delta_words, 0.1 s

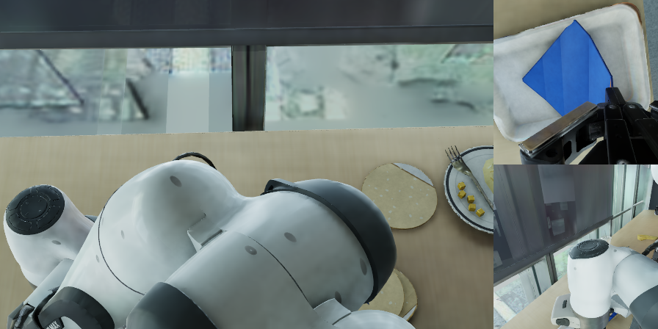R -244 1134 440, 0 100 0, -20 0 -98, 2. Camera 1211, 0 85 53, 100 0 0

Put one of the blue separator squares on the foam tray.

R away 1 tipaway 0 close 2
